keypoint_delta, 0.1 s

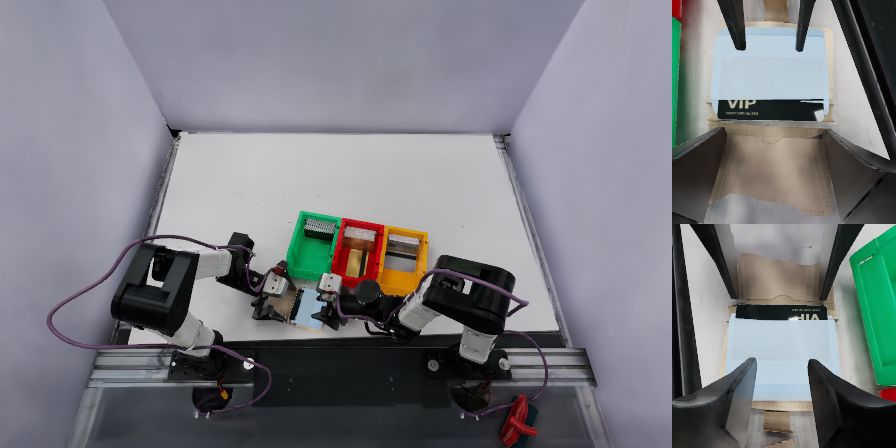R -42 924 308, -90 36 23, 25 -1 97, 41. L -121 936 324, 84 49 -20, -24 0 -97, 80. Camera 957, 0 86 52, 100 -1 0

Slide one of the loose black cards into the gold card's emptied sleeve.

R502502499501506496503506504 L503497503505492504503493488
